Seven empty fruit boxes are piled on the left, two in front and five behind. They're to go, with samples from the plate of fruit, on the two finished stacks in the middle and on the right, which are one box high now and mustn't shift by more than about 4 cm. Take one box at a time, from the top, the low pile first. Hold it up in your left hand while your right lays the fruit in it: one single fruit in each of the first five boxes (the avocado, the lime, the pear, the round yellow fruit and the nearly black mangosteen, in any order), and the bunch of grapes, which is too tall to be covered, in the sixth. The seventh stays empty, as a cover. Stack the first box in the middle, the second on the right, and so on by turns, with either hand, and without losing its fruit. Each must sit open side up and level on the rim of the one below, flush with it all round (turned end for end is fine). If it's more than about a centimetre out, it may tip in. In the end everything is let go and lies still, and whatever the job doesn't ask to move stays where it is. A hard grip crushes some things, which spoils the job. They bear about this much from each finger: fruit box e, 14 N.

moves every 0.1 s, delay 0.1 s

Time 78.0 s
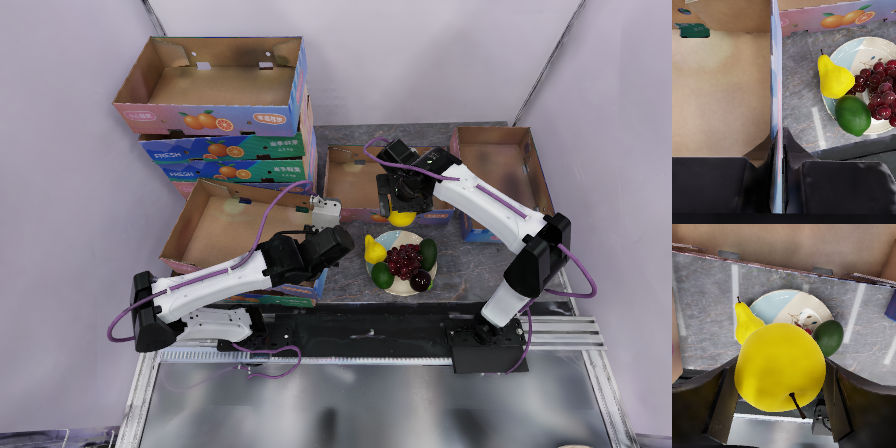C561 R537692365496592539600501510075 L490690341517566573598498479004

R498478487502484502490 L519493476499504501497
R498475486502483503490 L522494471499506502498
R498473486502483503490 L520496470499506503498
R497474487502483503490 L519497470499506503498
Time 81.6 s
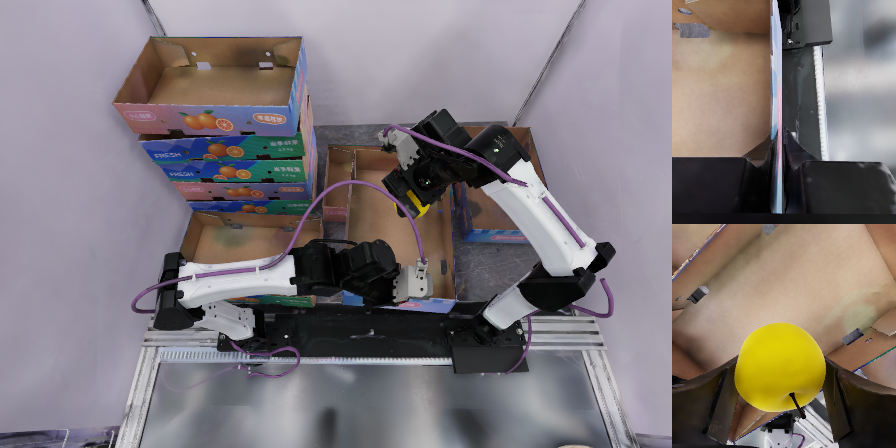C561 R536660353463587534570501572074 L529683302573568494490502400004

L488502493496517500498
R501501502 L489500493495517500498
R501501501 L492499491495515499498
R501501501 L495497489495512498498
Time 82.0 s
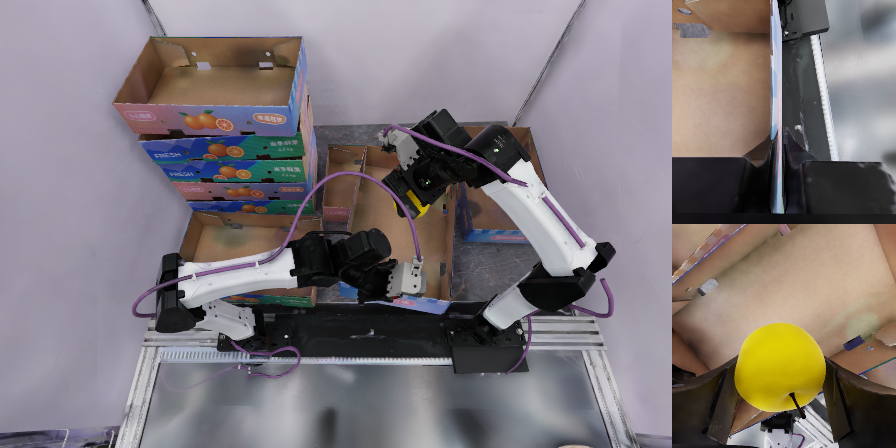C561 R536660353463587534570501572074 L527684304571569488482502402004

L498496487495509498497
L499496488495507498498
R501498501 L499496489495506498498
R501498500 L499496489495506498498
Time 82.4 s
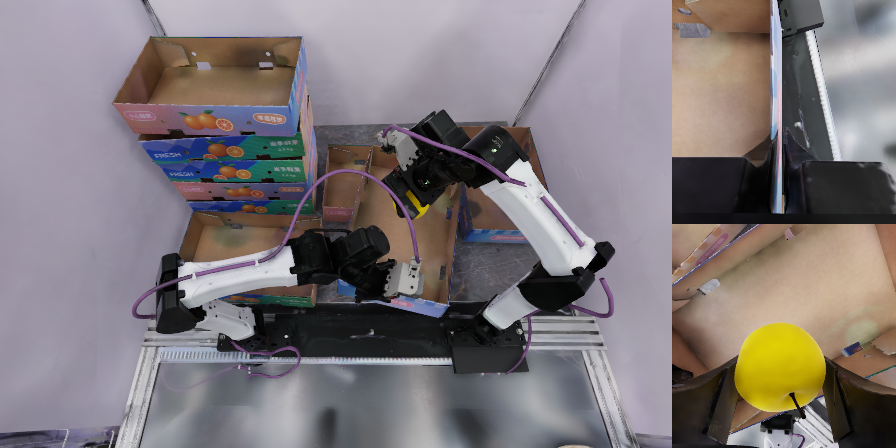C561 R536661353464587534570501572074 L525684304570569484476501403004

L500496490496505498498
L499497493497504499498
L499497495498502499498
L500498497
